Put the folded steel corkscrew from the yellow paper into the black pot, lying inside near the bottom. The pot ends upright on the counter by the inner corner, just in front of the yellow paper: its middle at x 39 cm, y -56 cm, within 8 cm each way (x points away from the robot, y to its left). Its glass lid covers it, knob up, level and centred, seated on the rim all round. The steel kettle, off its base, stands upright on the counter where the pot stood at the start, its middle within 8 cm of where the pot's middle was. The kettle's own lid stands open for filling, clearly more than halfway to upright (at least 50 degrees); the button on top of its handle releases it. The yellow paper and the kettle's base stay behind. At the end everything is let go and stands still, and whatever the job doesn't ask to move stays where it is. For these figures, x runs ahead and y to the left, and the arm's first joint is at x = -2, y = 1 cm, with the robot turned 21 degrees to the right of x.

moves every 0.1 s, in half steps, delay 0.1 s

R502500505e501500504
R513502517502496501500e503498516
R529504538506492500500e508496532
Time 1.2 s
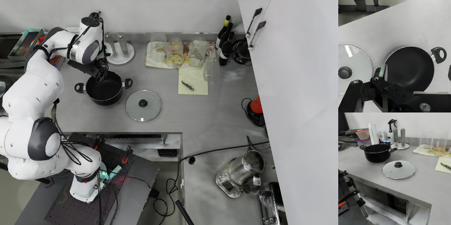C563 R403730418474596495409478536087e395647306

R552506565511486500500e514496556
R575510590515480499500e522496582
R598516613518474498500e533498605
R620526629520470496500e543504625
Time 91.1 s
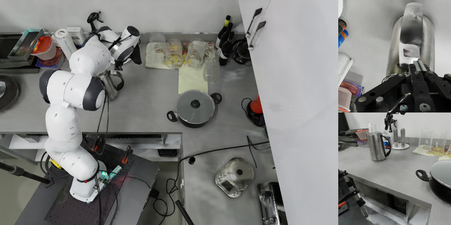C563 R418767461455589498523509403000e419661356

R516514520478498503500
R512516513486500504500
R509512503490500503500
R509508499491500501500
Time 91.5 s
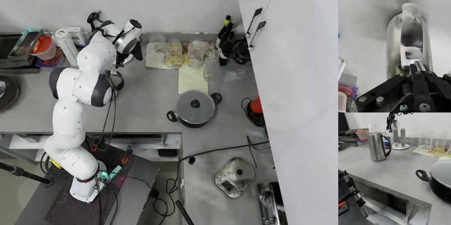C563 R419768464454588491524502403000e421666362

R507506498494500500500
R504506499
R502506501
R502504501
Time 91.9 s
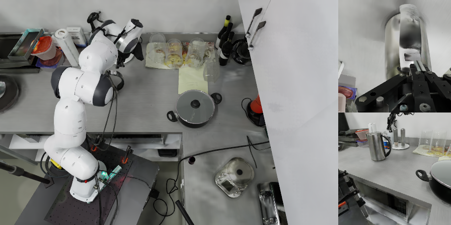C563 R420769464454588489524500403000e422667363

hold
hold
hold
hold
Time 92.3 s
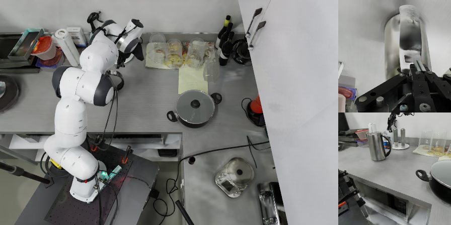C563 R420769464454588488524500403000e422668364

hold
R491514497500498500500
R484526497500496500500
R478534497500494500500
R478538497500494500500
R482536498503494499500
R487530500504494499500
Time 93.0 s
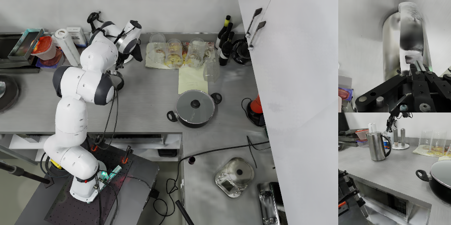C563 R417773463454588485526498404000e422669365

R492526499504496499500
R494520498506496500500
R496520499507498498500
R496522499507498498500
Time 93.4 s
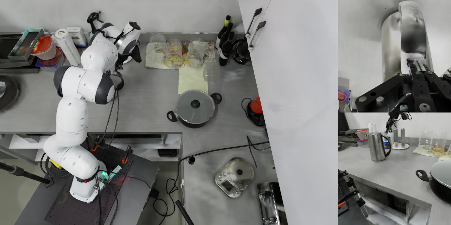C563 R416776463454588485527497404000e422670366

R494524498507498498500
R494520498506496500500
R497516497506496500500
R499512497506496500500
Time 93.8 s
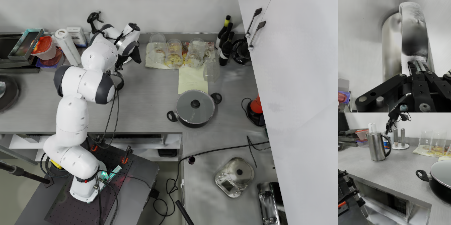C563 R416777463454588485527497404000e422670366

R498510499506498500500
R500508500507498498500
R500508500507498498500
R499506497
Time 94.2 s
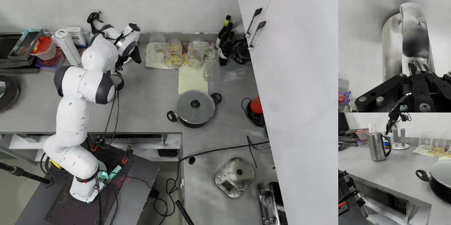C563 R416778464455588486528499404000e422670366

R496504492
R496500492
R494498492
R494498492
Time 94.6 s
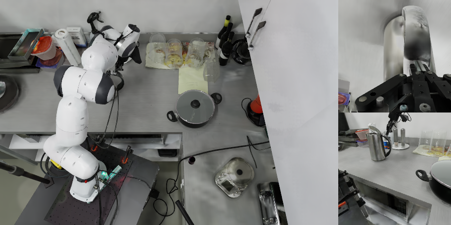C563 R416779464456589487528500404000e422670366

R494498492
R496498492
R496498494
R497500497
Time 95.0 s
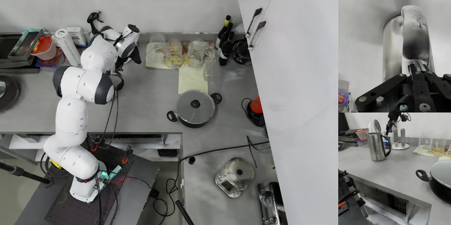C563 R416779463456589487528500404000e422669365

hold
hold
hold
R525460509497500501540
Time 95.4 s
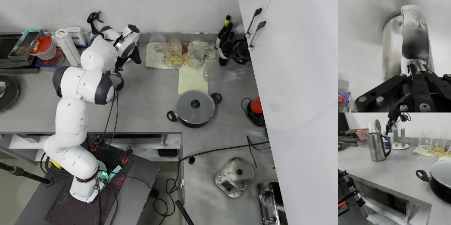C563 R416779463456589487528500404000e422669365

R549420517497500501540
R576382526499500502540
R597358538503502499540
R581390535501502498540
